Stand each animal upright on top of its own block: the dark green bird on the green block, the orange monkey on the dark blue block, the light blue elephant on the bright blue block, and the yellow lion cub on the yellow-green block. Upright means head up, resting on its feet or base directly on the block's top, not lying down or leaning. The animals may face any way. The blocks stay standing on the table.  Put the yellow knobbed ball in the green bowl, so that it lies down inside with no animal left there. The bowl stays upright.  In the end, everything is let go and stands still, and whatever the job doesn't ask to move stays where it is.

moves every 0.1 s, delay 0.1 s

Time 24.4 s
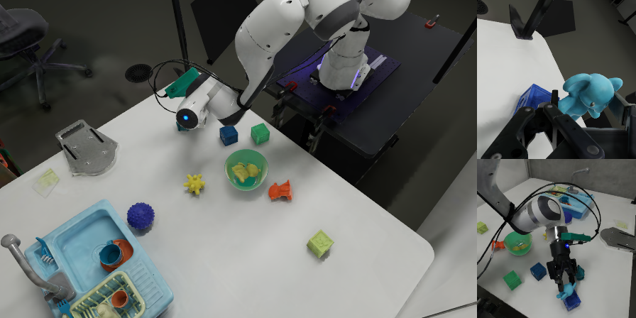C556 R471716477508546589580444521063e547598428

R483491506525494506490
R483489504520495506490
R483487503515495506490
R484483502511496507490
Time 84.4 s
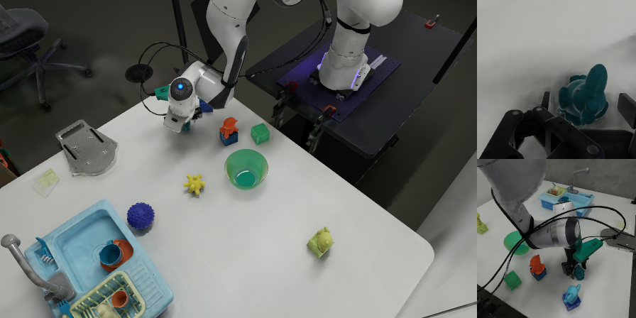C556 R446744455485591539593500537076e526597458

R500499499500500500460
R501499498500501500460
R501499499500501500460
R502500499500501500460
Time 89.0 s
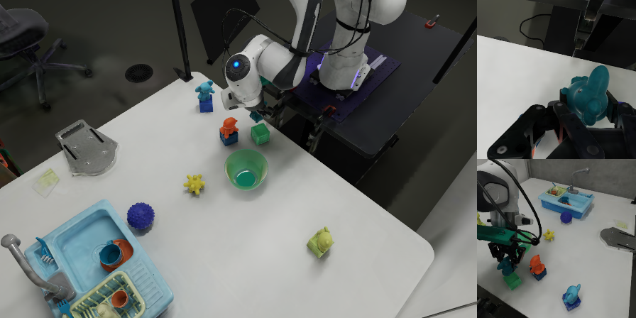C556 R520714441522590537584501446046e560558461

R506518496498507499490
R504515497498506499490
R502512497498505500490
R501511497498505500490
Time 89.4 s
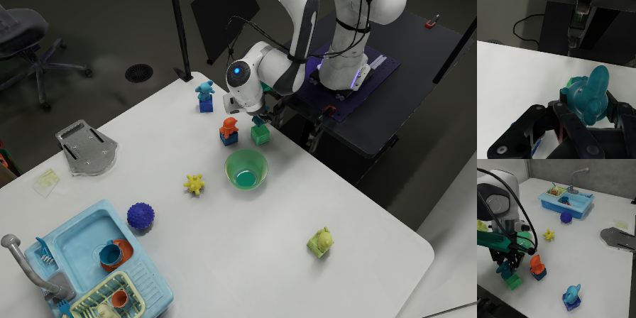C556 R523719441525590536581501442046e557561459

R500510497498505500490
R500510497498505500490
R499508497498504500490
R498505498498503500490
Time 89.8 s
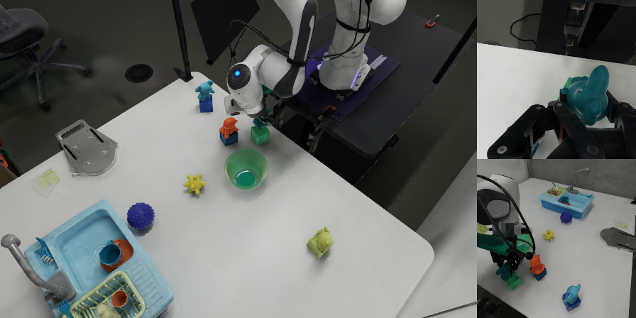C556 R524722440525590535579501439046e556562458

R497503498
R497501498
R496501498
R497501498
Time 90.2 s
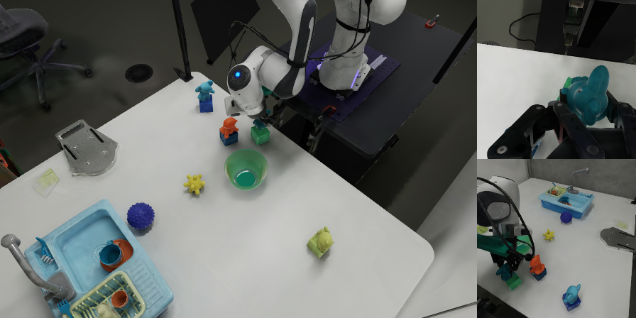C556 R524723440526590534579501439046e555563458

R497501499
R498501499
hold
hold
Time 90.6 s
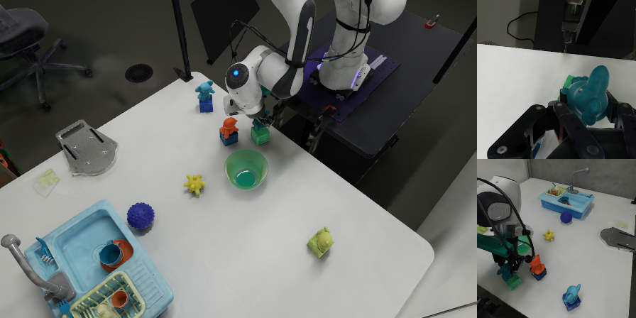C556 R523723440526591533577500437046e555563458

hold
hold
hold
hold
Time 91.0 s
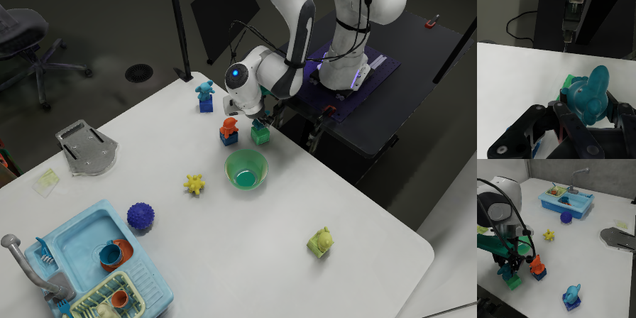C556 R523723440526591532578500437046e555563458

R501505501501500500490
R501510501502501500490
R501515501
R500518500
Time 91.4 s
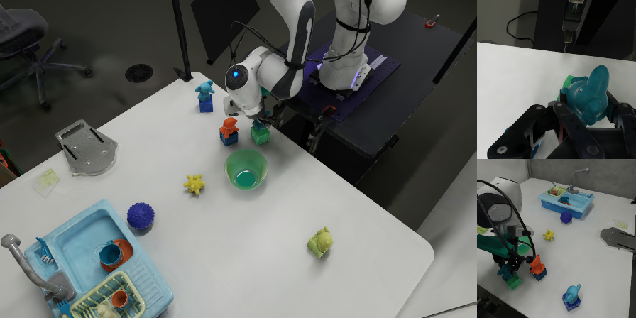C556 R523724440527591533578500438046e554564457

R499517500
R499515500
R499511500
R499508499
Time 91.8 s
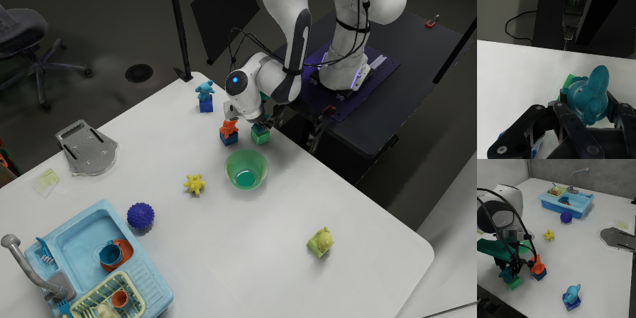C556 R523729440527590533578499438046e552567455

R499505499
R499502499
R499501500
hold
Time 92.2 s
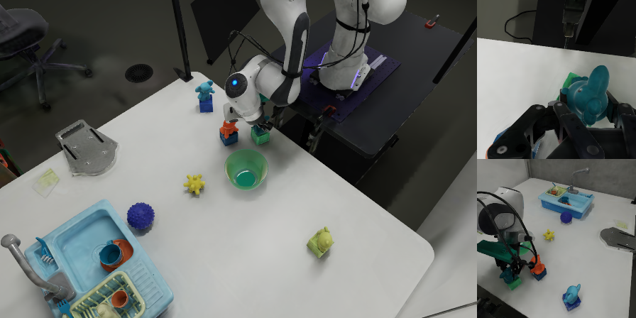C556 R523731440527590533578499438046e551568454

hold
hold
R500500500502501501540
R500500500501501501540
R500500501501500501540
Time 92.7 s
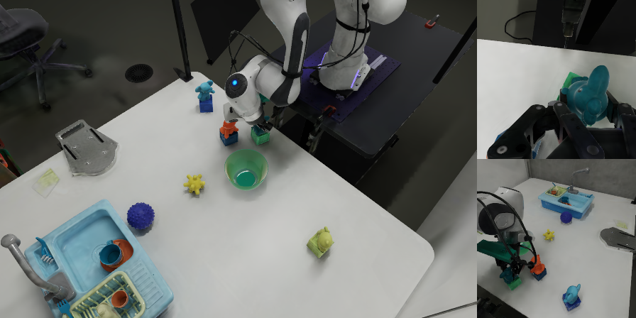C556 R523731440527590533577500437049e551568454

R499500502501500500535
R499500502501499500527
R499500502501499500518
R499500502501499500510
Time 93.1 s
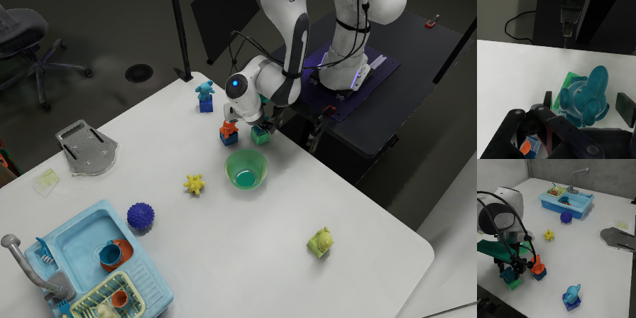C556 R523731440527590533577501436082e551568453

hold
hold
hold
hold
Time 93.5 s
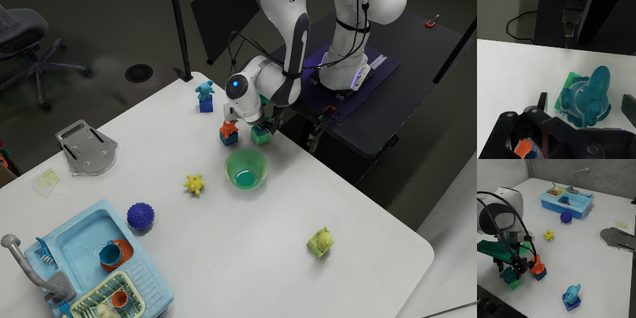C556 R523731440526590534578501437088e550568453

hold
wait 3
R498489497
R496478494
R492464489500504503500
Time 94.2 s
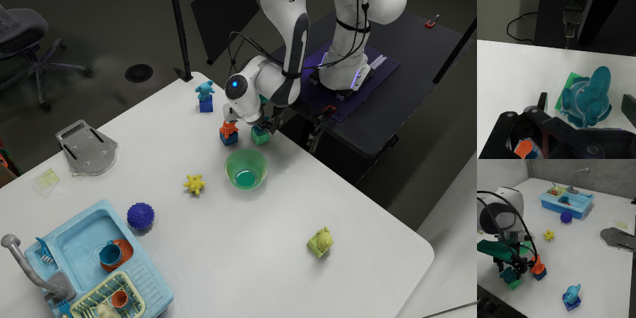C556 R523730440527590535578501437088e551568454

R490451484500507505500
R485449475500512509500
R482452468500516512500
R480462463500517512500
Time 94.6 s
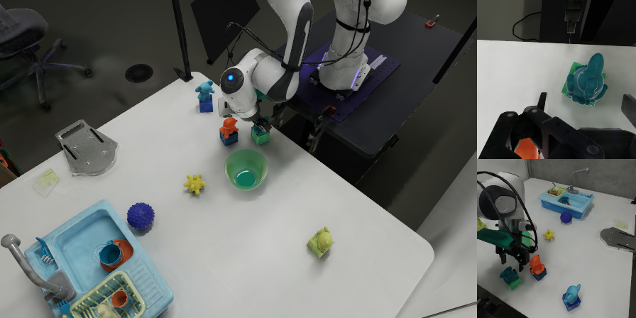C556 R517720436523591535573508432088e555564455

R479471462500517511500
R478479464500516509500
R476485463500515508500
R475488462500515508500
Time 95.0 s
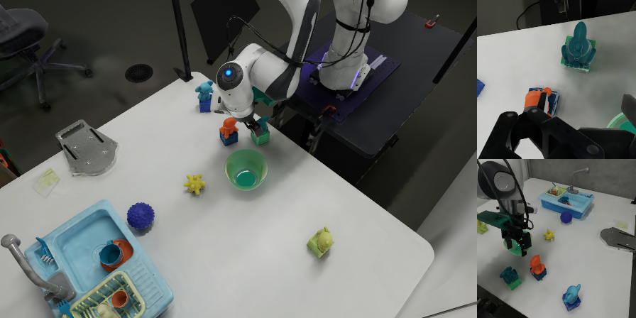C556 R509711425516593533560518422088e559561455

R474493461500514507500
R473497459500513506500
R472500459500513506500
R471502459500513506500
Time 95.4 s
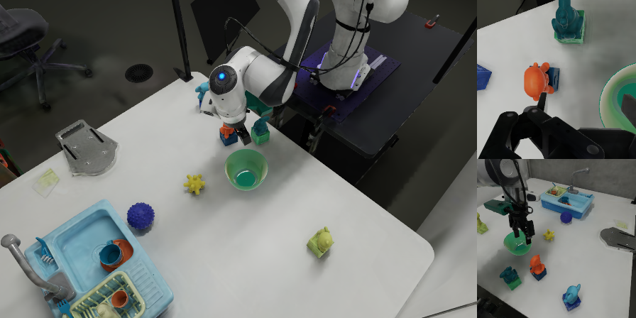C556 R500707415510594533548524416088e559563452

R471504458500513505500
R470505458500513505500
R470506458500512505500
R470507458500512506491
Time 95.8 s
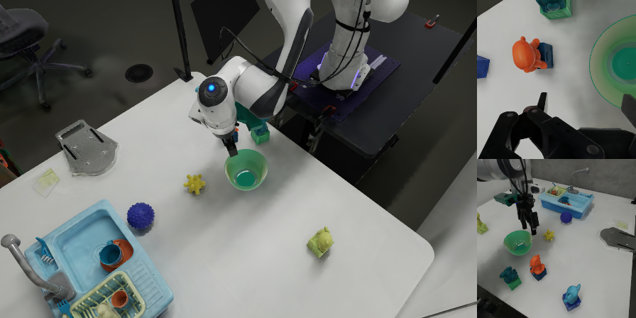C556 R491707404506594533536529411088e556569446

R469509457500513506491
R470510458500513506493
R469512458500514506500
R468515458500514507500
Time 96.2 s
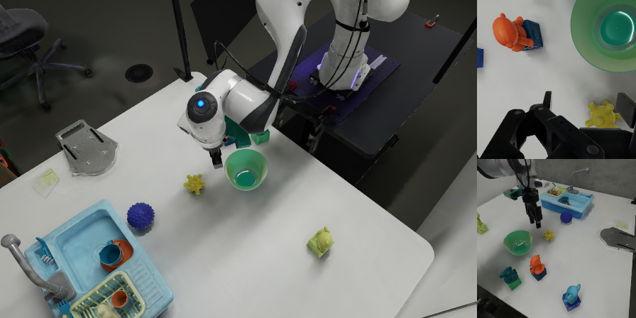C556 R482707394501594534523533408078e553577439

R469516459500514507500
R472519462500514507500
R476521467500514507500
R479521472499512506500
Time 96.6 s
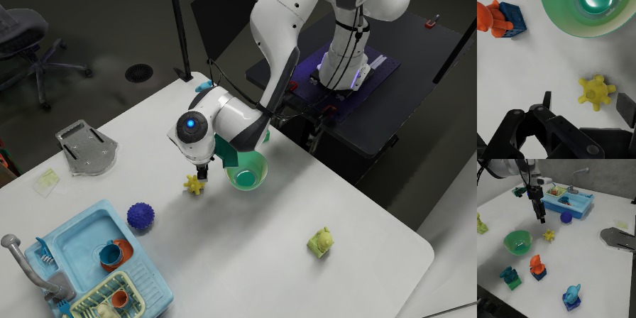C556 R473710384496593535507536407079e551587432

R483519476499511505500
R490514483499507502500
R493513487498507502500
R496513490498507502500
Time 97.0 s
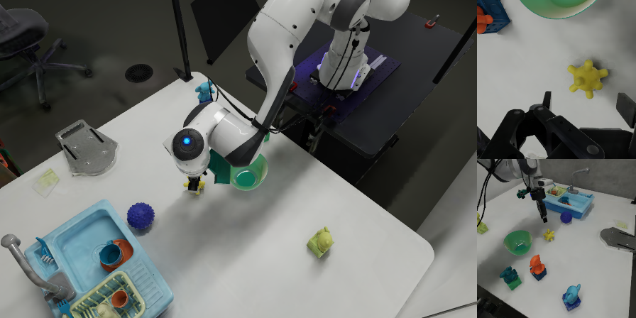C556 R468714379492593537496537407079e549595428

R497513492498508502500
R498514493498507501500
R499514493498507501500
R499514493498507501500
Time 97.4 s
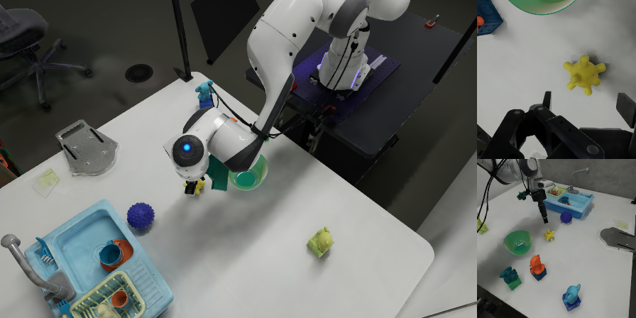C556 R466717378490592538489537408079e549599426

R499513493498506501500
R500511494498505500500
R501508494498503499500
R502506495498502498500
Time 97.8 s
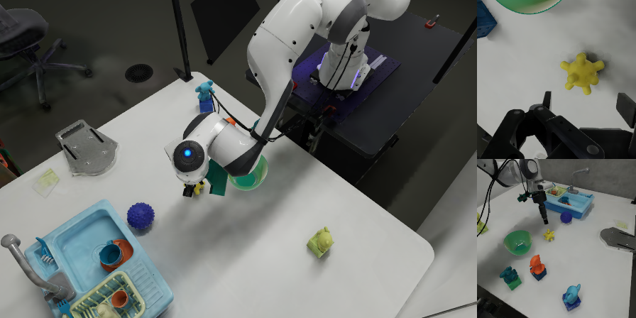C556 R465719377489591539483537409079e549602425

R503505496498502498500
R504504496498502497500
R504504497498502497500
R503504497498501498500
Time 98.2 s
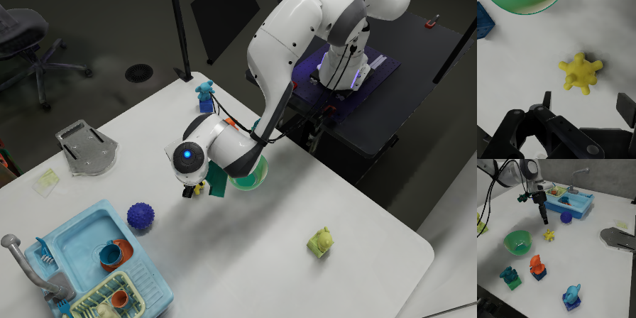C556 R465720377489592539482536409079e549602425

R502503498
R501502499
hold
hold
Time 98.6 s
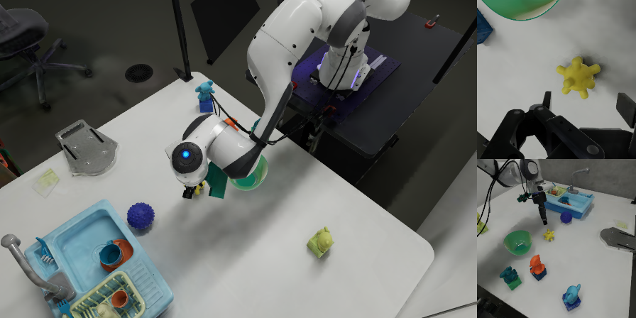C556 R466721376491592538481536409079e549603424

hold
hold
hold
hold
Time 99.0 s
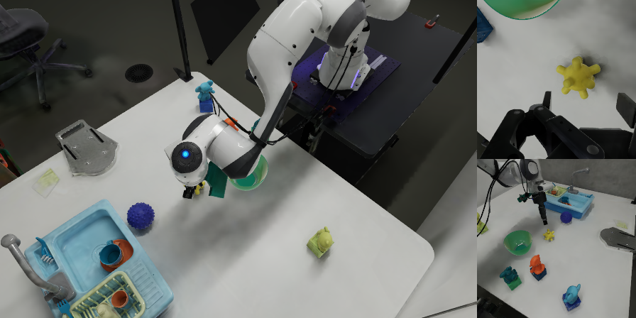C556 R466721376491592538482536408079e549603424

R498509503
R496518506500499499500
R496527510
R495532511
R494530510
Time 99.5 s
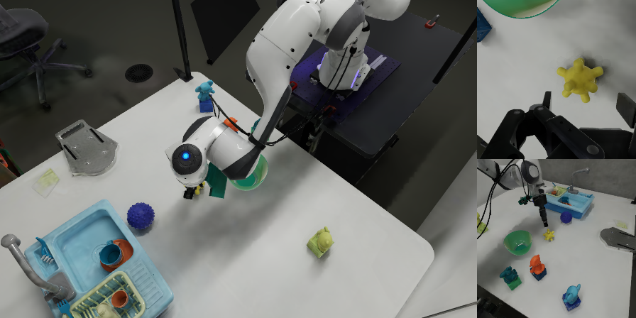C556 R465725378491592538483536408079e548605424

R494525508
R495518505
R496513503
R496510501
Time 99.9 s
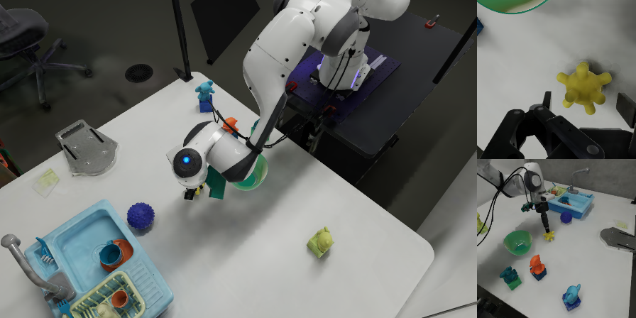C556 R464732381491592539483537409079e547609424

R497508501
R497506500
R498504499
R498502499
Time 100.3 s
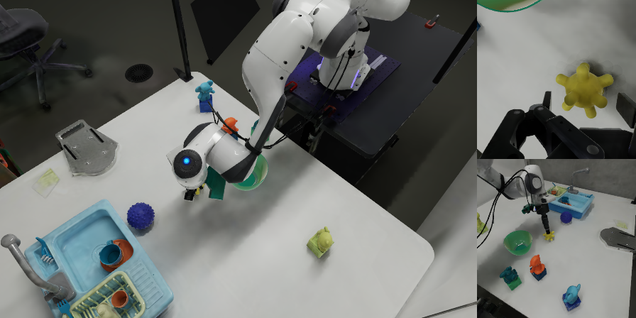C556 R464734382491592539483537409079e547610424

R498502499
R498502499
R498502499
R499502499499500500460
R500501499499500500460
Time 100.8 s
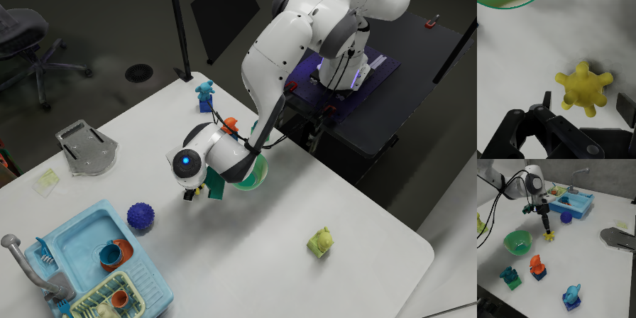C556 R463734382491592538483536408078e546610424

R501501499499500500460
R502500499499500500460
R502500500500501499460
R503500500500501499460
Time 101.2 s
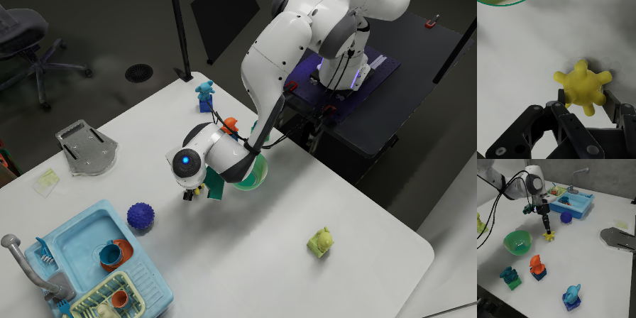C556 R463735381491592537483536408046e546611424

R503500500500501499460
R503500500500500499460
R503500500500500499460
R503500500
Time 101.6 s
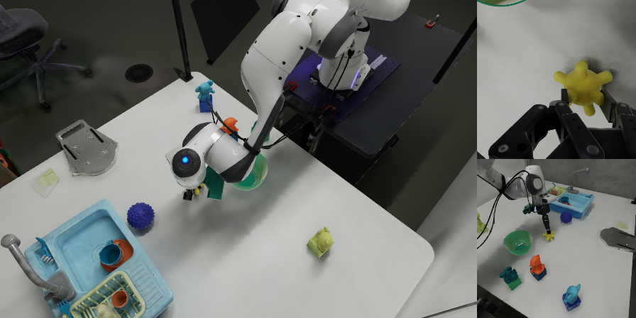C556 R463735381491592537483535408043e546611424

R502500500
R502500500
R502500500
R503493500
R504485501
R509469502497505500490
R513452505494509501490
R527440512491514501490
